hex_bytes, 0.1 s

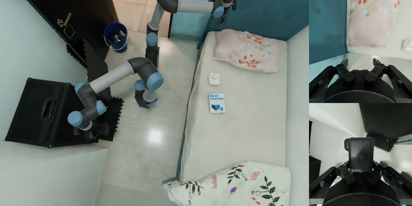R -420 1028 47, 1 98 -18, -21 17 96, 73. L 624 1099 1078, 18 98 1, -12 3 -99, 85. Camera 1881, 0 97 23, 100 0 0

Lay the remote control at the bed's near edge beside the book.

7167C985D8217EF7839C8800800800800800800003
